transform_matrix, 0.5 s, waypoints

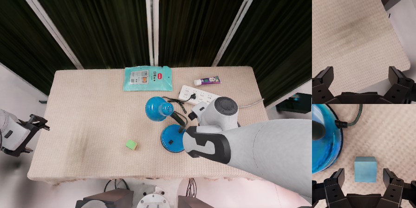R 404 -188 47, 0 0 -100, 66 -75 0, 60. L 271 459 218, 0 0 -100, -93 38 0, 83. Camera 187 -4 840, 40 6 -92, 10 -99 -2
right matrix: 0.750 0.662 -0.003 0.404 0.662 -0.750 -0.003 -0.188 -0.005 0.000 -1.000 0.047; gripper: 0.060
left matrix: -0.376 -0.927 -0.004 0.271 -0.927 0.376 -0.003 0.459 0.004 0.002 -1.000 0.218; gripper: 0.083

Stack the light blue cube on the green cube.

right matrix: 0.752 0.659 -0.004 0.405 0.659 -0.752 -0.002 -0.188 -0.004 -0.001 -1.000 0.034
left matrix: -0.375 -0.927 -0.003 0.271 -0.927 0.375 -0.003 0.459 0.004 0.002 -1.000 0.217
